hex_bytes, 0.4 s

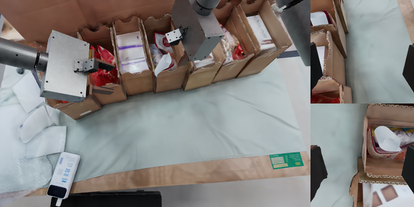R 70 447 299, -21 98 -7, -30 1 95, 61. L -120 449 217, 78 63 4, 5 0 -100, 62. Camera 732, 1 95 31, 100 -1 0

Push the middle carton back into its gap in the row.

8297FF79F7F386E7FD191800800800800800800230
